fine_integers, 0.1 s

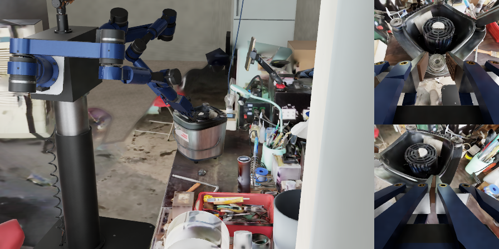R 443 175 239, 30 65 -70, 91 -42 0, 0. L 344 294 240, 70 -3 -72, -4 -100 0, 32. Camera 857 -1698 969, -21 90 -37, 97 23 0
44314,17536,23923,-21585,-13818,-9155,0,34378,29361,24018,28983,-557,11746,3186

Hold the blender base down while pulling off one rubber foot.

44301,17552,23621,-21624,-13836,-9096,0,34379,29360,25526,28967,-564,11737,2000
